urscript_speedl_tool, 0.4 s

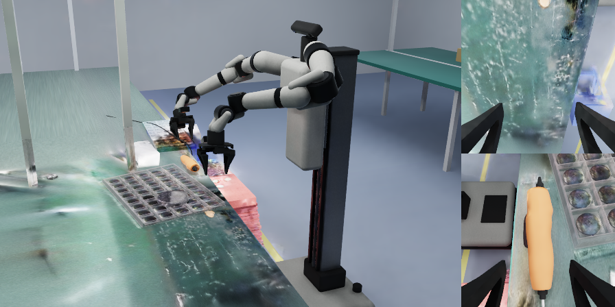R -202 709 2155, 25 70 -67, -94 0 -35, 58. L -48 630 1559, 0 98 -19, 94 6 33, 66. Camera 826, 0 34 94, 100 0 0

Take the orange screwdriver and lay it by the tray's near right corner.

halt
